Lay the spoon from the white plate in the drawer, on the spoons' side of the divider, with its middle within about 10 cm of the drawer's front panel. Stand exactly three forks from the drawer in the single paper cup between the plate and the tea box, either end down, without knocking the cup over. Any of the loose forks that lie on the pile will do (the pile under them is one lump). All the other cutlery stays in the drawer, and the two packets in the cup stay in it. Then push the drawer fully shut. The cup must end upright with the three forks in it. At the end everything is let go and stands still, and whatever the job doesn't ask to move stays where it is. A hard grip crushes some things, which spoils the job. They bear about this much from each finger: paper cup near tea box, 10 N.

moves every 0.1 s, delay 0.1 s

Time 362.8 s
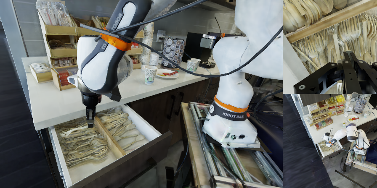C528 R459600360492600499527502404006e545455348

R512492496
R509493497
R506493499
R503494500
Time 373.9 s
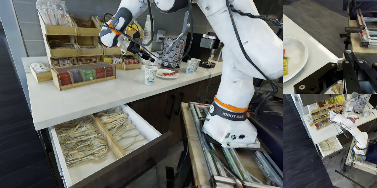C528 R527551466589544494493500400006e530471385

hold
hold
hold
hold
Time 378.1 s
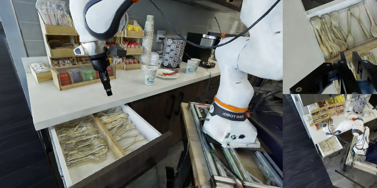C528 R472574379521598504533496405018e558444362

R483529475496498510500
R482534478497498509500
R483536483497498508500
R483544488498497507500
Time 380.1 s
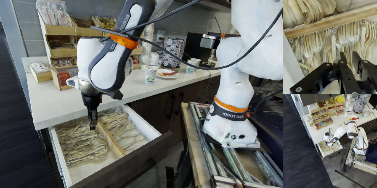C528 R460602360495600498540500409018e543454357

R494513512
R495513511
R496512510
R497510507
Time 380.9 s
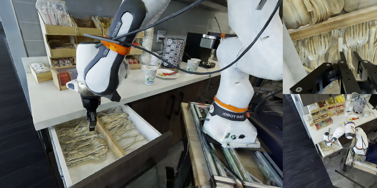C528 R457606363495600498541500409018e539458357

R503497499
R504497499
R504497499
R504497499
R503497499
R503497499
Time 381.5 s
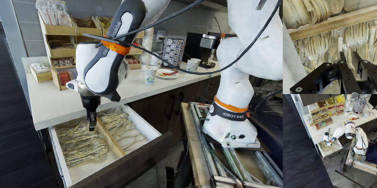C528 R458606363496600498541499409018e539457357

R502497499
R502497500
R502498500
R503499501
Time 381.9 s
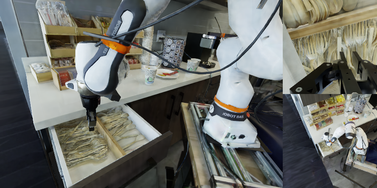C528 R458606363496600497541499409018e540457357

R503500501
R502500501
hold
hold
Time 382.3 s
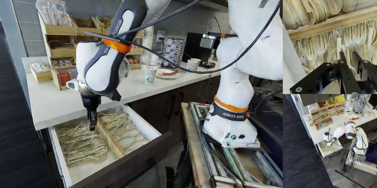C528 R458606363496600497541499409018e540457357

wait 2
R502511505501499501500
R503519509502498501500
R503525512502498502500
R500523511502498502500
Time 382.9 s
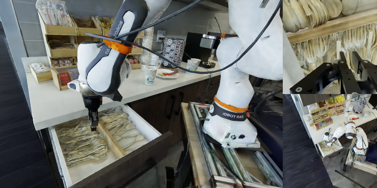C528 R460607364497600498541500409018e540457357

R497524509
R494524506
R493523503
R492522502
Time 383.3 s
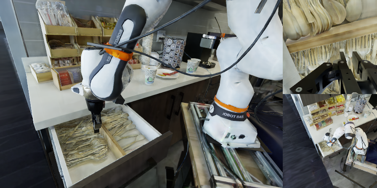C528 R462612366497600499542501409018e538459357

R490521501
R489521500
R488520500
R488520500
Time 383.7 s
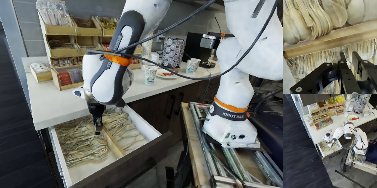C528 R463615366497600500542501409018e536461357

R488517500
R488515500
R488513500
R488511500
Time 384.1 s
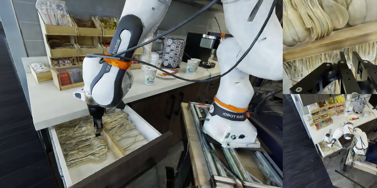C528 R463617366497600500542501409018e535462357

R488511499
R488510499
R490510500
R493508501
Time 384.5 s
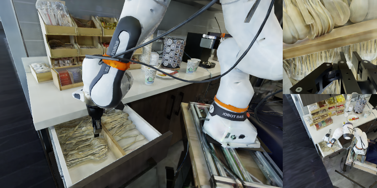C528 R460618366495600499542501409018e534463357

R496505500
R500500500
R500500500
hold
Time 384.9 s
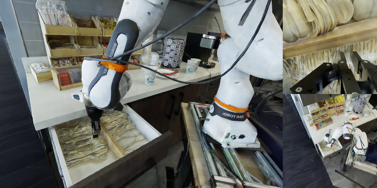C528 R459619366495600499543501410018e533464358

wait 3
R501501500500500500482
R501501499500500500482
R501501500500500500485
R501500500500500500494
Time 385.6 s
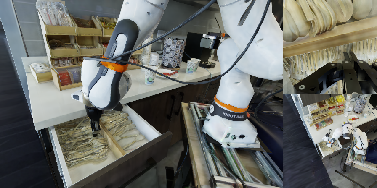C528 R459619366495600499543501410006e533464358

R501500501500500500495
R501500501500500500495
R503479500
R505458498
R508437497
R511420495
R512431494
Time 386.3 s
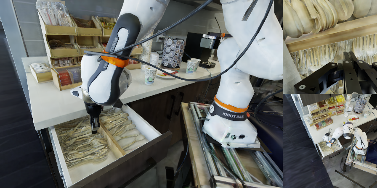C528 R458611367494600499543502410005e537460358

R513449494
R514470495
R514484497501501497495
R513491498501501497495
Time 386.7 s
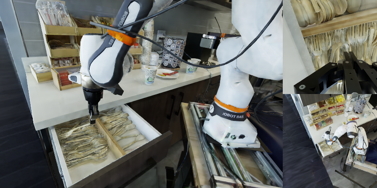C528 R459600365493600498544501410005e544453358

R513492499502501497495
R510491499
R507491499
R504493499
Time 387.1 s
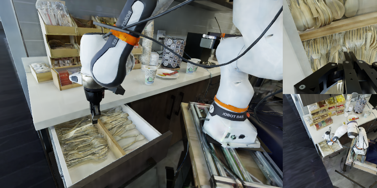C528 R461599365495600500543502410005e546452358

R502496500
hold
R499502501
R498503500
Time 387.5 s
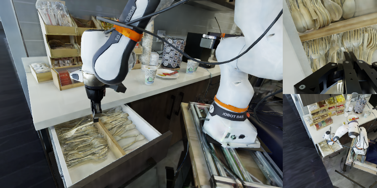C528 R462597365495600500543502410005e548451358

R498502500
R498502500
R498502500
R498502500
R498502500
R498502500
R498502500
R508483510501503494495
R519464519501505488495
R527445527502508484495
R530430530501509483495
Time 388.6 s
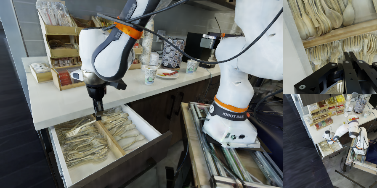C528 R466593370506600502540500408005e551449359

R533425530501509483495
R535426530501509483495
R535431532502509483495
R534436534502509483495
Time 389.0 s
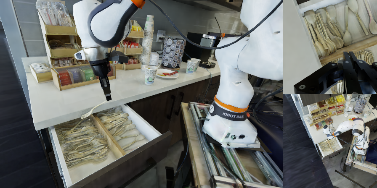C528 R477572381525597503530495405005e560443364

R532440538502508483495
R531442541502508483495
R530444544502508484495
R529446546502508484495
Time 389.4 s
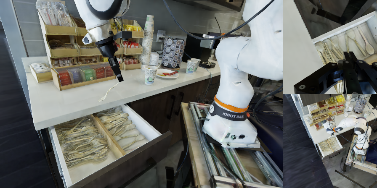C528 R488555394543590503521494402005e564441367

R528447547502508484495
R527447547501508484495
R525449548501507484495
R524451549501506483495
